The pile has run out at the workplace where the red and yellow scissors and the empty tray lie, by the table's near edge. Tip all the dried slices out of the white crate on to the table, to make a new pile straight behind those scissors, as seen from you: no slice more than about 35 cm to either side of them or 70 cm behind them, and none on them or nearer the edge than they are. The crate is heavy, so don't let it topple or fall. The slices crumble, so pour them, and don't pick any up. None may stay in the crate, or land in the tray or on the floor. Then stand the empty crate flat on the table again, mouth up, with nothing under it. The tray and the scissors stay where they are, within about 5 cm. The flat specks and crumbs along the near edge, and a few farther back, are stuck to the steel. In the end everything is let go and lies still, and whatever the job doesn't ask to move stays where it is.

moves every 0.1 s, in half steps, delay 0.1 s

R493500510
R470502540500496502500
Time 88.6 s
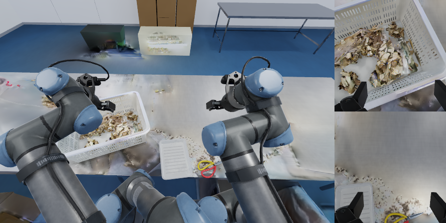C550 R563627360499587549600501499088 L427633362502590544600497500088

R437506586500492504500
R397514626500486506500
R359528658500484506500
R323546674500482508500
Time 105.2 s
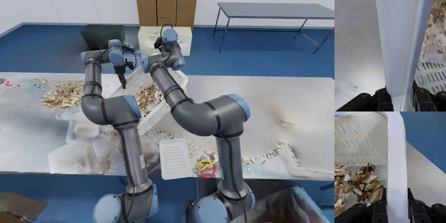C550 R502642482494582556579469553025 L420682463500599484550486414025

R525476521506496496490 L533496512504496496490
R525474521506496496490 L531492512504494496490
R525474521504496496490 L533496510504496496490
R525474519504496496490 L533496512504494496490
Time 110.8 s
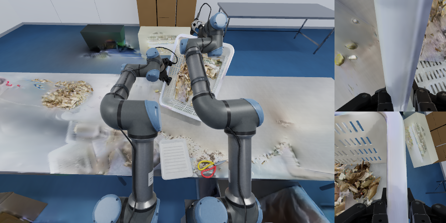C550 R554610505485561578533429562025 L503681474529592526581491443025

R520470493510492497490 L536498500508492498490
R518470493512492497490 L534498500508492498490
R518470493512492497490 L534498500508492498490
R518470493510492497490 L534498500508492496490
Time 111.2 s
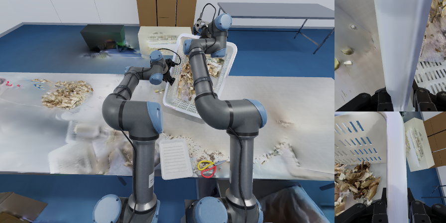C550 R557609505482558579529426561025 L509682474529590532584492446025

R518470493510492497490 L534498500508492496490
R516470491510492497490 L532498498506492498490
R516470491510492497490 L530498500506492498490
R515470487512492497490 L532498500508492498490
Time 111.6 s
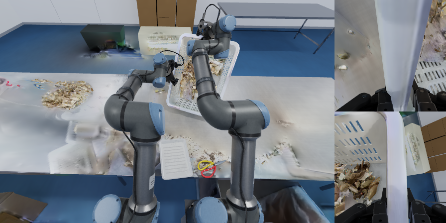C550 R560608504479555581525423559025 L514682474529588537586492450025

R515470485512492495490 L534500500510492495490
R515470485514492495490 L534502500510492497490
R517470485512490495490 L534500500510492497490
R517470485514490497490 L534500502510492497490
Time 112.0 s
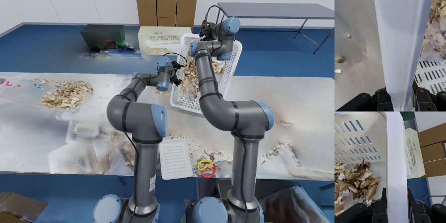C550 R563606503477552582520420556025 L520683474529586543589493454025

R513472485510492497490 L530502500508492496490
R513474481512492497490 L530506500510492495490
R513474477512492497490 L532506500510492497490
R517476473516492497490 L534508502512492497490
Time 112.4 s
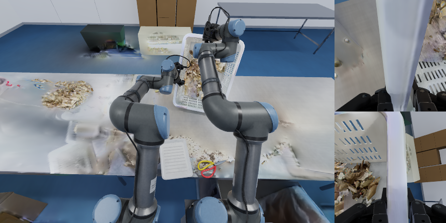C550 R566605501473548584516417553025 L525684474528582549591494458025

R517474475516492497490 L534506502512494497490
R515476475514492497490 L534508500512494495490
R515476475514492497490 L534506500512494497490
R511476477512494497490 L526506501508494498490
